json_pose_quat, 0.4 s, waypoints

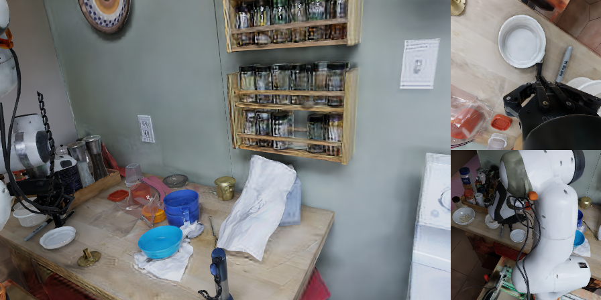R 333 337 16, 0 -1 -100, -47 88 0, 10. Camera -84 -595 521, 78 52 -34, 53 -85 -9
{"arm": {"position": [0.333, 0.337, 0.016], "rotation": [0.002, 0.242, -0.970, 0.003], "gripper": 0.010}}

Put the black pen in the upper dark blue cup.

{"arm": {"position": [0.360, 0.320, 0.079], "rotation": [0.032, 0.131, -0.991, 0.009], "gripper": 0.000}}
